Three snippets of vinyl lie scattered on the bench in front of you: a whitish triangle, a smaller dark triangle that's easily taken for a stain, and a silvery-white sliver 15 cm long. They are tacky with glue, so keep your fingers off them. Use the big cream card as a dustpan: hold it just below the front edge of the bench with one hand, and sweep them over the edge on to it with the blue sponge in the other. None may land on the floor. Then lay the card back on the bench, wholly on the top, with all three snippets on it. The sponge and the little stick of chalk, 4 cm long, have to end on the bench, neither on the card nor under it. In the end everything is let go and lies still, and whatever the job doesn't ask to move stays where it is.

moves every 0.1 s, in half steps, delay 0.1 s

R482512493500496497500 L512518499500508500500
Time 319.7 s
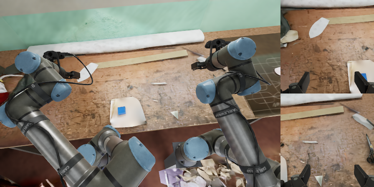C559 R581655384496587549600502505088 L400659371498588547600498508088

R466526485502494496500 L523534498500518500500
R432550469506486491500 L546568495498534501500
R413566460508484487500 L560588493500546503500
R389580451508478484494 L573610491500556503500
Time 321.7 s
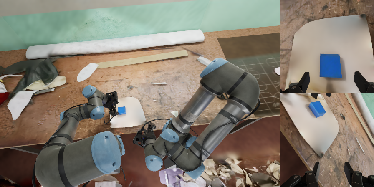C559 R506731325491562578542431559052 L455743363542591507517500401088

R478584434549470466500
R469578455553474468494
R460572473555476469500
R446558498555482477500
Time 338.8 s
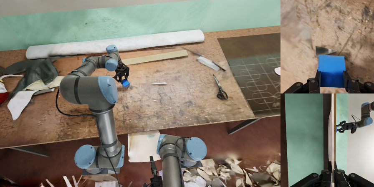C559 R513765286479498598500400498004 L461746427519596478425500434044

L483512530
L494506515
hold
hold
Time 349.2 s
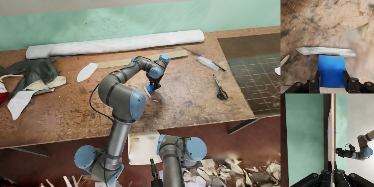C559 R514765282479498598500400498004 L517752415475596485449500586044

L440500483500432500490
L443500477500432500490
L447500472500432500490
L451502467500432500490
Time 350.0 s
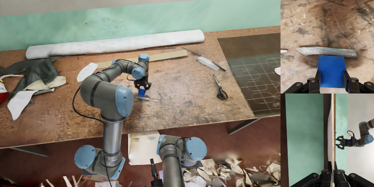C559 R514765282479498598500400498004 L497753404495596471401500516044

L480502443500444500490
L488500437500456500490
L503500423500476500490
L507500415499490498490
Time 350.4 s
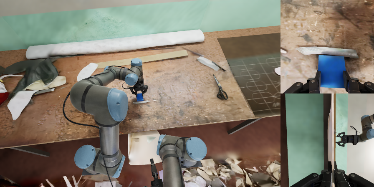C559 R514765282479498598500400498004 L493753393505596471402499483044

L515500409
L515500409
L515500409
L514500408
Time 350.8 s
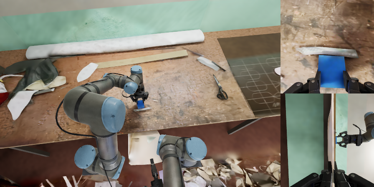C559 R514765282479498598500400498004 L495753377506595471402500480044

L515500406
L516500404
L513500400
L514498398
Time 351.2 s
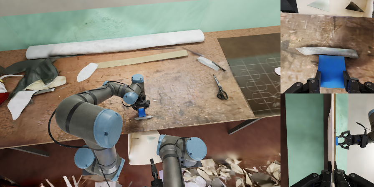C559 R514765282479498598500400498004 L497753360506595471402500480044

L515500396
L517500395
L516498394
L516494391
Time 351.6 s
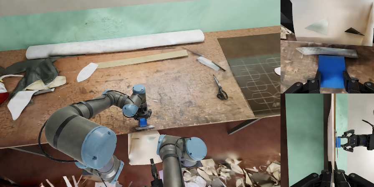C559 R514765282479498598500400498004 L500753340506595471402500480044

L511496432
L506498471
hold
hold
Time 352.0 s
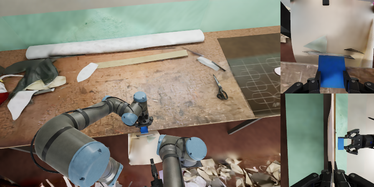C559 R514765282479498598500400498004 L501752329506596471402500480044

hold
R502502479 L500484503
R503504460 L499466506
R508506437 L492436509
R509506431 L485418506499502498490
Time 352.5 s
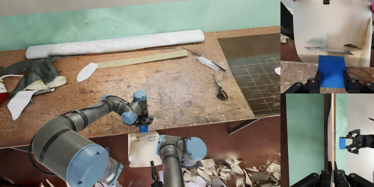C559 R514766277479498598500400498004 L501748330506595471402500480044

R508492434 L462416496488504497490
R505478446 L445424486478506497490
R500438470 L445446483476506495490
R495408486 L457458489482504496490
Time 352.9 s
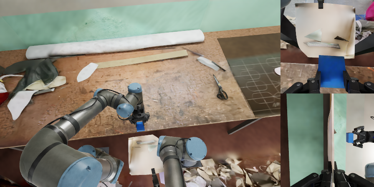C559 R515763266479498598500400498004 L494734328506592462401500483044

R488410514 L478482494492502499490
R483434528 L492490499
R473472565
R466490588
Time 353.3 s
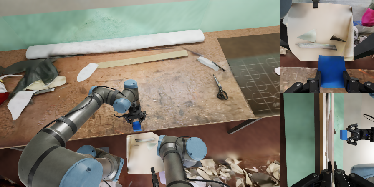C559 R513750269479498598500400498004 L490730327507590457401500484044

R460506610
R460506607
R460508610
R460508610
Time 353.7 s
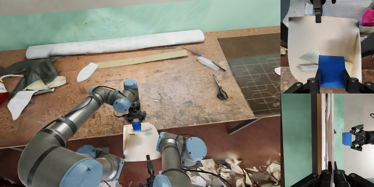C559 R506750288479498598500400498004 L490730327507590457401500484044

R460508610
R460508610
R462508603
R464508599
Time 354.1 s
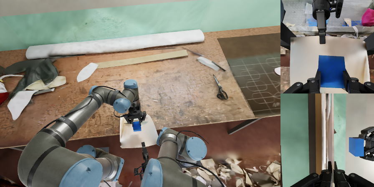C559 R499751308479498598500400498004 L490730327507590457401500484044

R475512571
R485518546
R493524520
R496528515
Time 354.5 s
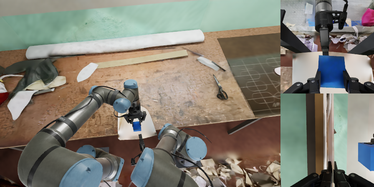C559 R494754320479498598500400498004 L490730327507590457401500484044

R499518506
R500508503
hold
hold
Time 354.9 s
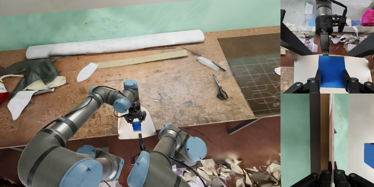C559 R494757322479498598500400498004 L490730327507590457401500484044

R499500498500498500532
R499500498500498500532
R500500497500500500532
R502500499500500500519
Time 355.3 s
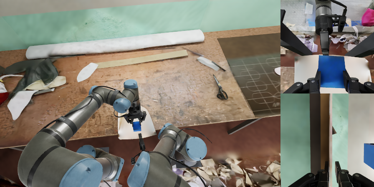C559 R494757322479498598500400498022 L490730327507590457401500484044

R505500484500500500508 L502510483
R508500467 L504518465
R513502438498500501506 L506530441
R518502420500500500505 L509532431
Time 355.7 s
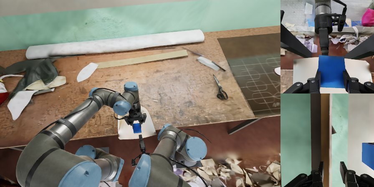C559 R495757318479498598500400498037 L490732323507590457401500484044

R521502394500500500510 L509536426
R526502384500500500506 L509536426
R524502388500500500509 L507540432
R523502400500500500505 L506544438
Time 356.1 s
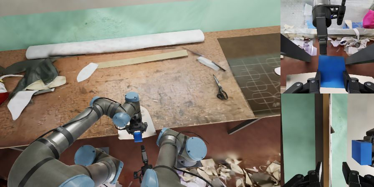C559 R499757299479499598500400499047 L492739310507590457401500484044

R517502425500500500506 L505548456
R513500443 L503550468
R505500474 L501554484
R503500488 L501558492
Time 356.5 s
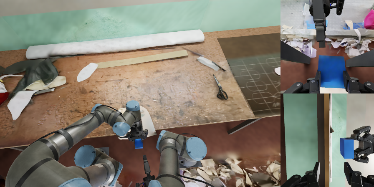C559 R502757286479499598500400499053 L492747303507590457401500484044

L500550503
L499540508
L494520532
L491506552
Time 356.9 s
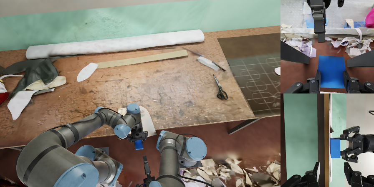C559 R502757285479499598500400499053 L492755304507590457401500484044

L492496566
L492496566
L492498566
L490498567
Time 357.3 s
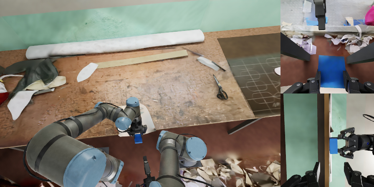C559 R502757285479499598500400499053 L491755315507590457401500484044

L491500559
L492500553
L495502531
L497502512
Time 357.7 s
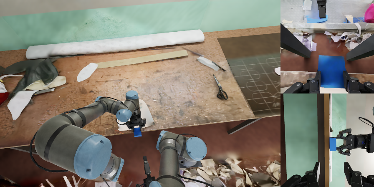C559 R502757285479499598500400499053 L490755326507590457401500484044

hold
hold
L506480498
L513460498
L536440508500510500490
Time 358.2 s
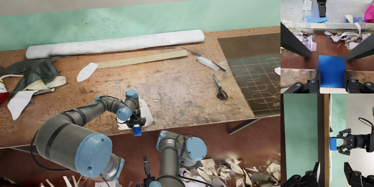C559 R502757285479499598500400499053 L490753326507590457401500484044

L550438517499522498490
L569458536500544497490
L576480548502560499490
L585496557500570500490
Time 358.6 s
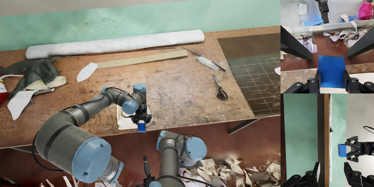C559 R502757285479499598500400499053 L500743331500590456400501502044

L586496558500570500490
L584498560500568500490
L584498560502570499490
L584500560500570500490
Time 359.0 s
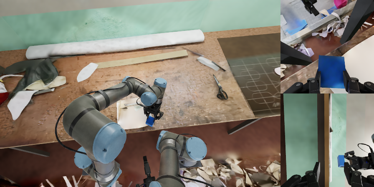C559 R502757285479499598500400499053 L516742342481590462411501546044

L586500558500570500490
L584500560500568500490
L584498560500568500490
L570512550500558500490
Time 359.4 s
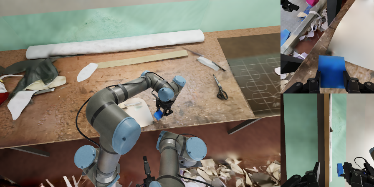C559 R502757285479499598500400499053 L531742353467591474439500580044

L557526540500548500490
L530548520500526500490
L514560509500510500490
L502558499
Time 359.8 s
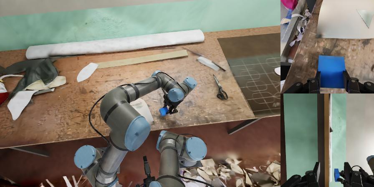C559 R502757285479499598500400499053 L541747360461591484462500593044

L500546497
L499524498
L499512498
L499504498
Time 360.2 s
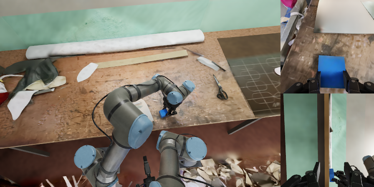C559 R502757285479499598500400499053 L541754360461591484462500593044

hold
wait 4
L500500500500500500535
L500500500500500500535
L500500500500500500535
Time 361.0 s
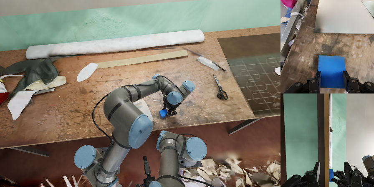C559 R502757285479499598500400499053 L541754360461591484462500593048

L500500500500500500528
L500500500500500500516
hold
hold
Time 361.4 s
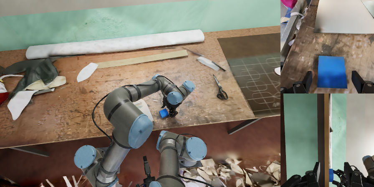C559 R502757285479499598500400499053 L541754360461591484462500593080

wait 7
L500498500
L500480503
L501462504
L501424512
L501400514
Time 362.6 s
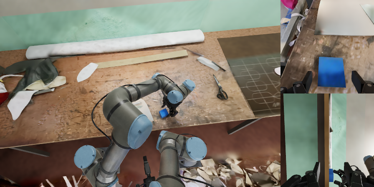C559 R502757285479499598500400499053 L540750360461590483462501592080

L499382516502500499507
L499384516502500499507
L500406513502500499508
L498430511
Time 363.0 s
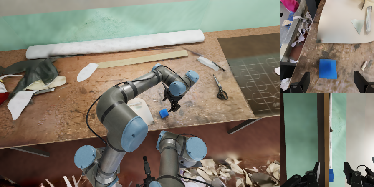C559 R502757285479499598500400499053 L540731362461591483462501592086

L499464506
L501480504
L501494502
L500496503
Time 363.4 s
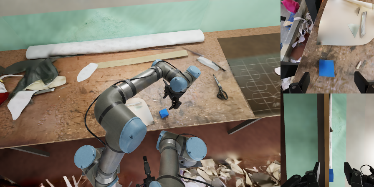C559 R502757285479499598500400499053 L540725363461591484462500592088

L498496501
hold
hold
hold
hold
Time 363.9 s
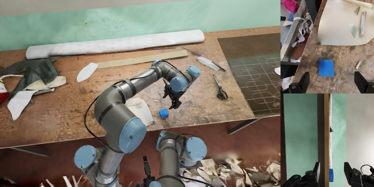C559 R502757285479499598500400499053 L540724363461591484462500592088

hold
hold
hold
hold
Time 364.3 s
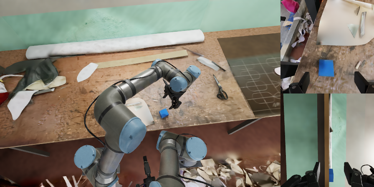C559 R502757285479499598500400499053 L540724363461591484462500592088

hold
hold
hold
hold
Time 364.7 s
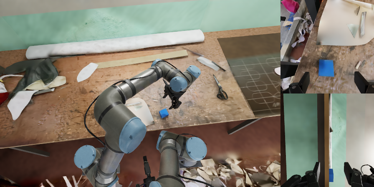C559 R502757285479499598500400499053 L540724363461591484462500592088

hold
hold
hold
hold
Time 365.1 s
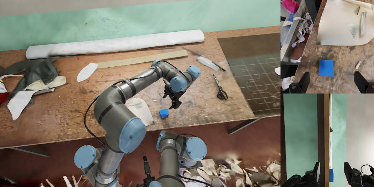C559 R502757285479499598500400499053 L540724363461591484462500592088

done
